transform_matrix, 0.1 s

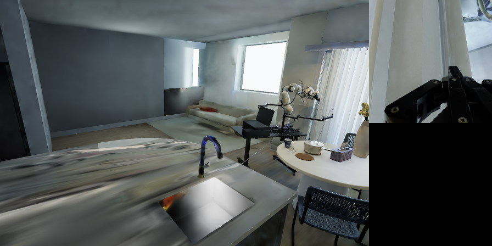R -7 613 476, 19 68 -71, -96 27 0, 1. Camera 2822 -2264 1034, -95 15 -28, 16 99 0
matrix: -0.188 -0.964 0.187 -0.007 -0.680 0.266 0.684 0.613 -0.709 0.001 -0.705 0.476; gripper: 0.001

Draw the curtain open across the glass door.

matrix: -0.206 -0.957 0.204 0.055 -0.675 0.290 0.679 0.644 -0.709 0.003 -0.706 0.475; gripper: 0.000
